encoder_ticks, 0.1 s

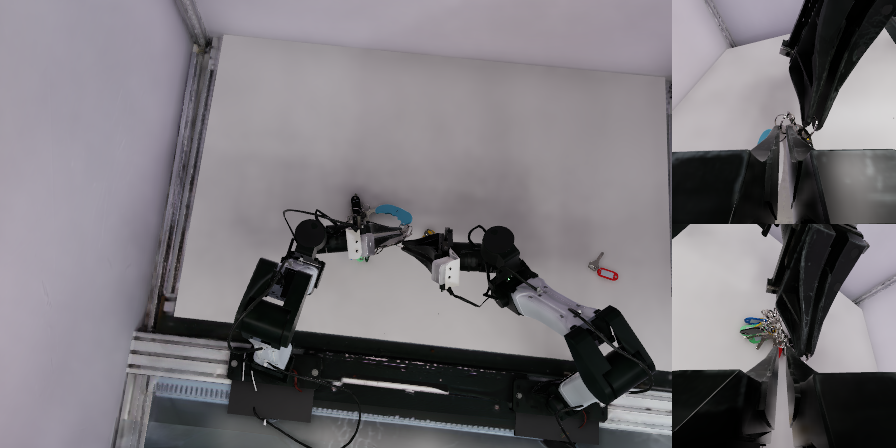R joints 37 100 43 44 -53 -47, 272 52 140, -3 99 -14, 80 11 59, 3. L joints -13 102 26 81 66 12, 300 83 139, 18 -98 5, -94 -19 -28, 3. Camera 11 173 1369, 23 3 -97, 11 -99 0
2473,3189,2535,2548,1445,1510,3,1899,3207,2339,2971,2800,2182,3

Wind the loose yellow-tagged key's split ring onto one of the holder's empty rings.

2451,3208,2554,2546,1430,1662,0,1900,3211,2340,2967,2811,2182,0
